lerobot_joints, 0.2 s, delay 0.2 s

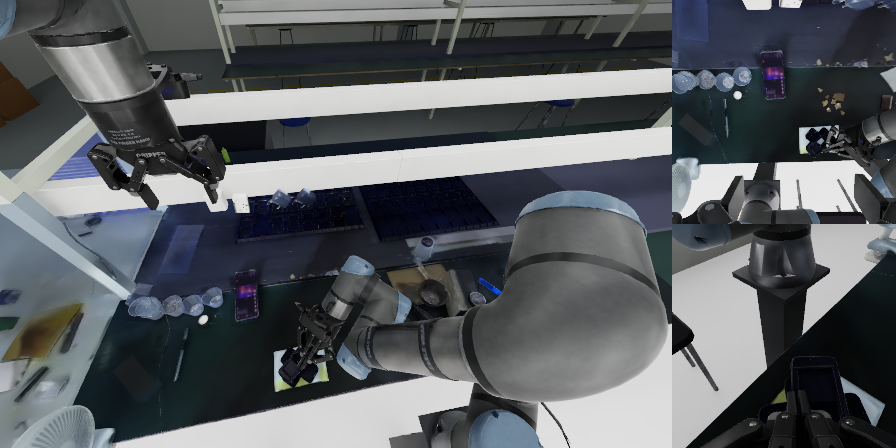R joints -42 -107 -135 -20 139 -80, 235 59 41, -50 58 -65, 75 66 0, 6. L joints -88 -84 -61 -125 90 2, 377 190 518, -1 0 -100, -1 -100 0, 88. Camera 54 0 786, 67 -11 -74, -16 -99 0
{"right_j1.pos": -41.9, "right_j2.pos": -106.6, "right_j3.pos": -135.4, "right_j4.pos": -20.3, "right_j5.pos": 139.1, "right_j6.pos": -80.0, "right_grip.pos": 6, "left_j1.pos": -87.7, "left_j2.pos": -83.5, "left_j3.pos": -61.3, "left_j4.pos": -125.5, "left_j5.pos": 90.3, "left_j6.pos": 2.2, "left_grip.pos": 100}

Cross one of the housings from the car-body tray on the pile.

{"right_j1.pos": -42.7, "right_j2.pos": -110.0, "right_j3.pos": -130.4, "right_j4.pos": -33.1, "right_j5.pos": 139.7, "right_j6.pos": -94.7, "right_grip.pos": 2, "left_j1.pos": -87.7, "left_j2.pos": -83.5, "left_j3.pos": -61.3, "left_j4.pos": -125.5, "left_j5.pos": 90.3, "left_j6.pos": 2.2, "left_grip.pos": 100}
